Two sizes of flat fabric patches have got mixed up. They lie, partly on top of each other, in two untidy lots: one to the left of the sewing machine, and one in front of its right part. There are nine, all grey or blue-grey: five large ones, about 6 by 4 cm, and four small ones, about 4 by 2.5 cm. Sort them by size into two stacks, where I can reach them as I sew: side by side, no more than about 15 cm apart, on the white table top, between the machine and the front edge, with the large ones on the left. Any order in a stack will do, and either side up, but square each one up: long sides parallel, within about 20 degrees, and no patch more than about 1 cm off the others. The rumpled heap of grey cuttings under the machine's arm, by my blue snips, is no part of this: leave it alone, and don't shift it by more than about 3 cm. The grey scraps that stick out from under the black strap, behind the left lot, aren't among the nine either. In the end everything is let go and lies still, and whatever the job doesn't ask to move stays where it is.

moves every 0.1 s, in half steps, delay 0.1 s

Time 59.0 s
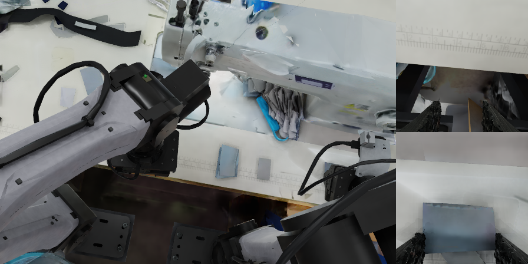C573 R591678279503593536599502486058 L497663280500599489600499495036

R509422506 L427492569514510507500
R515428511505500493500 L446492552512514508500
R513446512505500493500 L453492559512514508500
R508460511505500495500 L452490571513514505500
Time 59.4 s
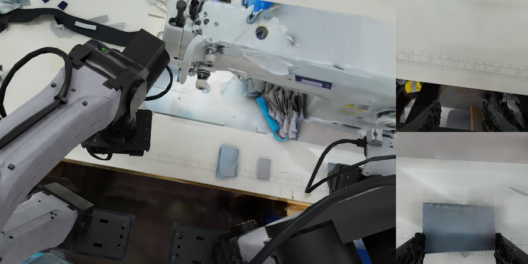C573 R590672278502594534599504485058 L487664288498600491600502497036

R511466512507500492500 L458488574515510503500
R515464513507500492500 L456484583518510500500
R517464515508500490500 L451482588518512500500
R517464515508500490500 L453482579516510501500
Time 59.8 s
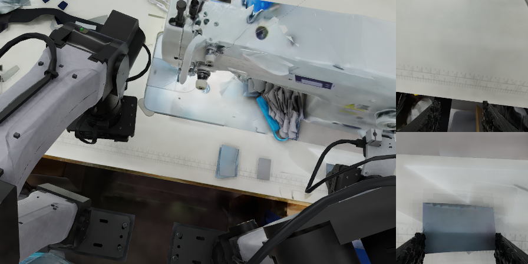C573 R590672277500594533599505485058 L480665295497600491600503497036

R515468515508500490500 L447482579516512501500
R511478512507500494500 L441482578516512501500
R502490510 L441482572515510501500
R499496506 L445482569515510501500
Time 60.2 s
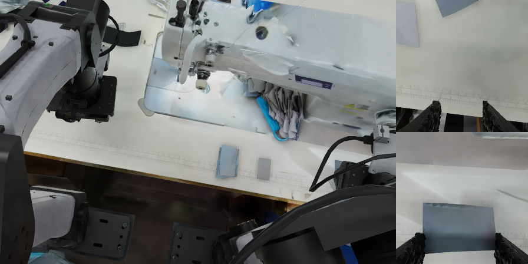C573 R592668278505593535599500485058 L471665303498600493600502498036

R497498507 L452482561515512501500
R499500506 L451484559515510501500
R499500504 L456484554515508501500
L464484551515508501500
